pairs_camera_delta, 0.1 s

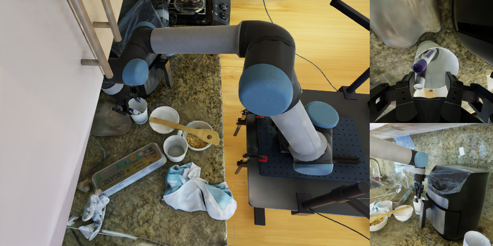R -205 -69 950, 25 39 89, 43 -87 26, 50. Camera 949, 0 -46 -89

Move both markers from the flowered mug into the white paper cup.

position x=+3 y=-10 z=-23 rotation rx=-0.3 ry=-0.2 rz=-0.1 grip=-1
